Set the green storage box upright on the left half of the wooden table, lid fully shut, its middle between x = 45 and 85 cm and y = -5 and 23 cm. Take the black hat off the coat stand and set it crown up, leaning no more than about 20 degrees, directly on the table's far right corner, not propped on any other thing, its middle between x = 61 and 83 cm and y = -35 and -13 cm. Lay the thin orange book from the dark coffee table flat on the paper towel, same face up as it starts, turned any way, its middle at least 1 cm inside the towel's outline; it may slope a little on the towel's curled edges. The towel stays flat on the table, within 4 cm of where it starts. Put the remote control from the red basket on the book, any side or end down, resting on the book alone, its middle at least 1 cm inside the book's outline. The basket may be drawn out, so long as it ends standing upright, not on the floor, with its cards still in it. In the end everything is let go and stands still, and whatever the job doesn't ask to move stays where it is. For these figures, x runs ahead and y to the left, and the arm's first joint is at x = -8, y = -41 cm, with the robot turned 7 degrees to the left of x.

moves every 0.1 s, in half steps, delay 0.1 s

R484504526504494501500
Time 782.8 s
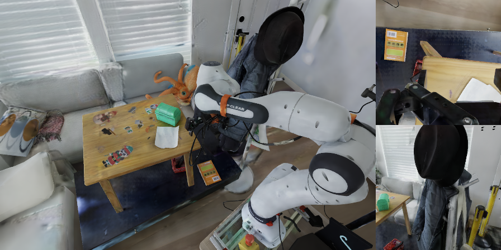C548 R513678398489598485415483449087e600602318

R468506551509486502500
R454510574510480503500
R460506566510482501500
R455506575510480501500
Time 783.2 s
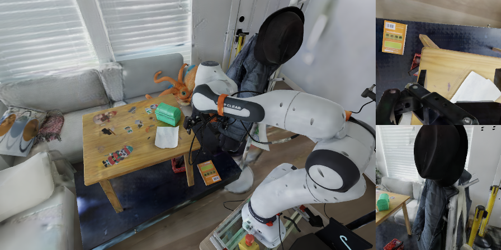C548 R510679403488599488418483445087e598601321

R452504582510478501500
R445502590513476500500
R457500573510480501500
R454502576510480501500
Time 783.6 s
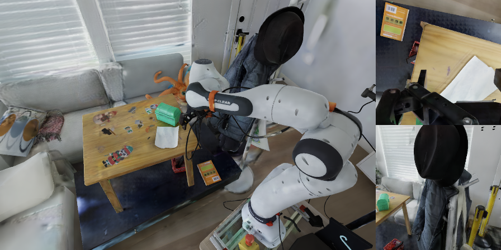C548 R504681412487599492423485437087e591600328

R450502581512478502500
R445502590514476502500
R457500573510480501500
R454502576510480501500
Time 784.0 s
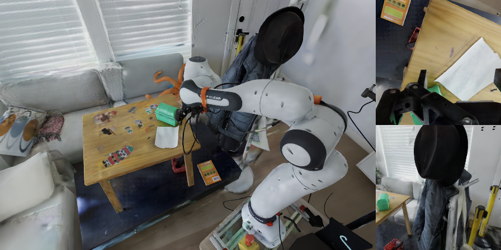C548 R498682422486599496429487430087e586600334

R450502581513478500500
R444502591514476502500
R455502572512480502500
R453504575512480502500
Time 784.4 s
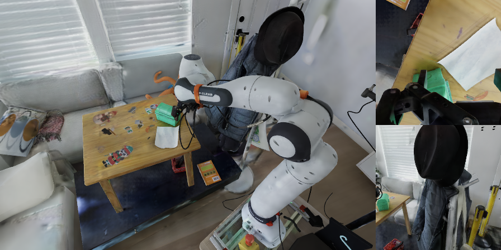C548 R491683432485599500436490424087e580601341

R450504581513478500500
R448502587514476502500
R455500575513480500500
R458502569511482499500
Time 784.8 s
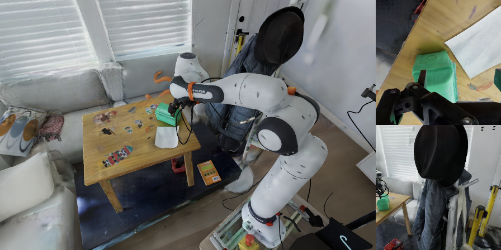C548 R485684441483599503443493418087e574603348

R463500563510484501500
R465498557510484501500
R471496554508486499500
R474496546508488499500
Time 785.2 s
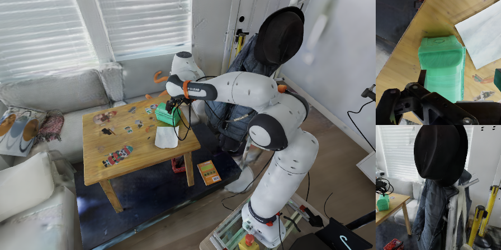C548 R481686448482598506449496414087e570605353

R478496542507490498500
R482496537506492500500
R485496534506492500500
R485496534506492500500
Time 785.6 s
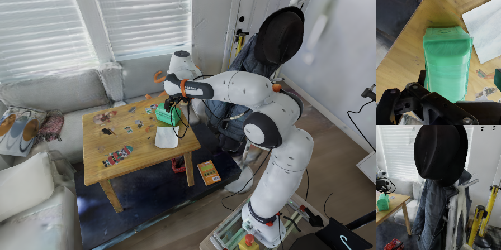C548 R478686452482598507452497413087e567607356

R485496534506492500500
R488496529506492500500
R491494524506494500500
R495494519506496500500
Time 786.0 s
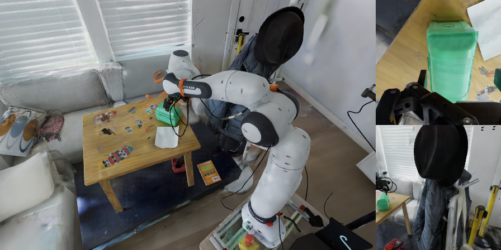C548 R476686454481598507453498412087e566607357

R497494516
R498494514
R498494514
R498494512
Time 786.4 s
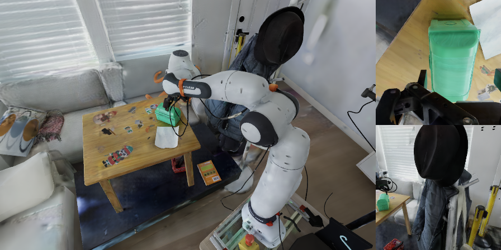C548 R476686455481598508454499411087e566608358

R498496509
R498500506
hold
hold
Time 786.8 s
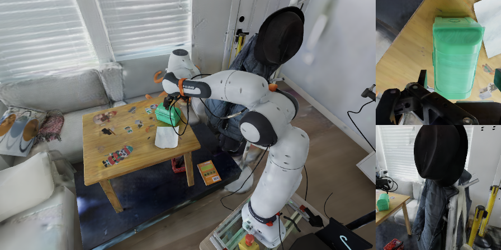C548 R476685457481598509455500411087e565608358

hold
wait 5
R493526502
R485556506
R485554506
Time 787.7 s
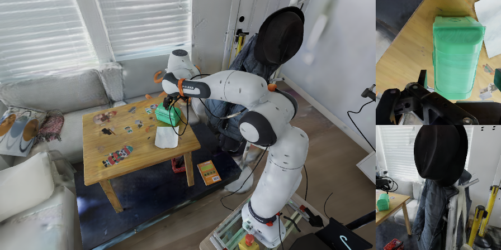C548 R475686457481598510455500411087e565608359

R487568503
R494572500
R500576497
R504580493
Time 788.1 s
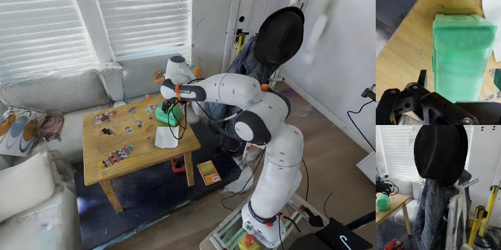C548 R473696459482598510455500411087e562610361

R505558491
R505536488
R503514490
R503502490
